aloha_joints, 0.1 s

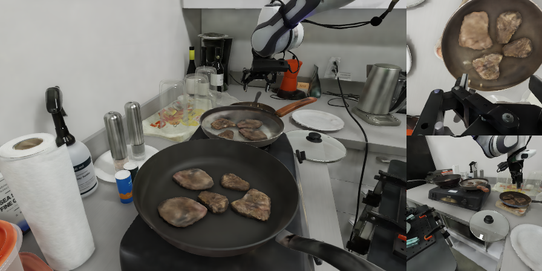R joints -3 41 -19 -89 7 142 27, 713 -258 167, 16 -17 -97, 75 66 1, 88. Camera 257 649 481, 56 -68 -48, -77 -64 1
[-0.058, 0.714, -0.324, -1.561, 0.123, 2.471, 0.479, 1.00]

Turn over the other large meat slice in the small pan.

[-0.040, 0.796, -0.353, -1.607, 0.087, 2.738, 0.469, 1.00]
